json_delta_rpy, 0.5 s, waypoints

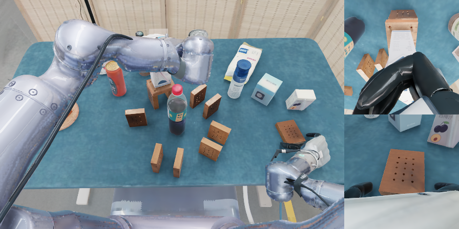R 344 -409 15, 74 28 -61, 35 -94 0, 93, tips -15 77 133, -22 157 138, -27 79 86, -39 82 70, -56 79 65. L 518 63 200, 11 -23 -97, 91 42 0, 33, tips 8 97 112, 28 128 139, 30 80 88, 41 82 68, 57 79 64. Camera -3 -5 712, 54 3 -84, 3 -100 -2

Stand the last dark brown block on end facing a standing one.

{"right": {"position": {"x": 0.8, "y": 0.5, "z": -1.9}, "rotation": {"roll": 0.0, "pitch": -0.5, "yaw": 0.0}, "grip": 0.21, "thumb": {"thumb_x": 1.6, "thumb_y": 10.4, "thumb_z": -7.6}, "index": {"index_x": -1.9, "index_y": -14.5, "index_z": 2.2}}, "left": {"position": {"x": -0.3, "y": 1.0, "z": -2.8}, "rotation": {"roll": -0.5, "pitch": -0.3, "yaw": 0.4}, "grip": 0.67, "thumb": {"thumb_x": 2.8, "thumb_y": -7.7, "thumb_z": 10.6}, "index": {"index_x": 0.0, "index_y": 12.7, "index_z": 1.2}}}
